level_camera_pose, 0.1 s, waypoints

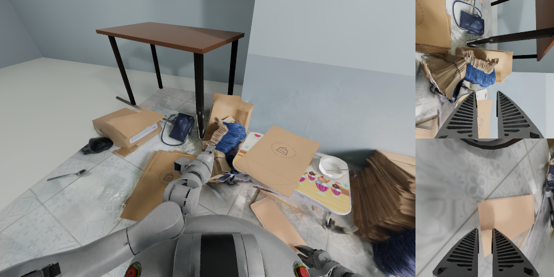R 429 927 242, -18 80 57, -22 -60 77, 29. L 19 548 526, 28 40 87, 12 -92 38, 43. Base. Camera 975, 0 66 75, 100 0 0
R607732310482580557478440577029 L505637382528540587512408538043 B500500500

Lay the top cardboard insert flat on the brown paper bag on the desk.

R608734310482580557478440577030 L505637382528540587512408538044 B500500499
